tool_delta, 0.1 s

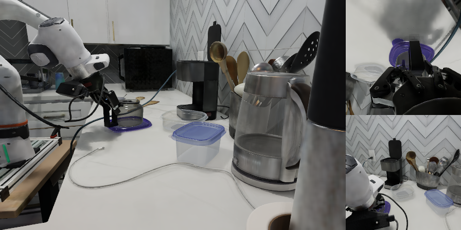R -226 198 808, 34 85 41, -77 1 64, 55. Camera 272, 0 26 97, 100 -1 0

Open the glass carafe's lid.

R501500498500500501499
